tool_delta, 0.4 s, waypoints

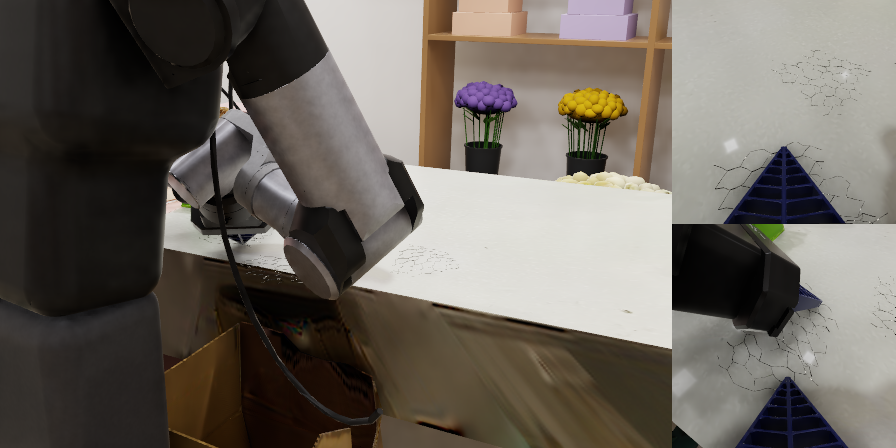R -146 390 1179, -2 58 82, 100 -3 4, 0. L -112 385 1281, 79 55 29, 41 -11 -91, 0. Camera 400, 0 30 95, 100 0 0

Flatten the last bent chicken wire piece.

R516500480502498499500 L512502482500496500500
